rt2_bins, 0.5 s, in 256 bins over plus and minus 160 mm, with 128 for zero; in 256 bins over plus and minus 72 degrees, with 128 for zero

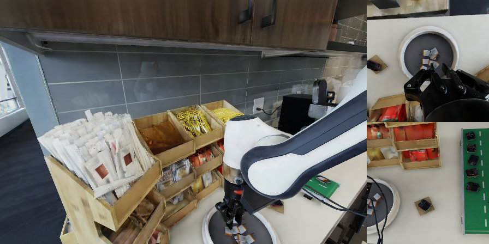R 382 188 69, -5 6 -100, 12 99 5, 34. Camera 167 491 528, 81 -49 -32, -53 -85 -4

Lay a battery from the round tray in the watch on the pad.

0 112 119 123 135 122 195 156
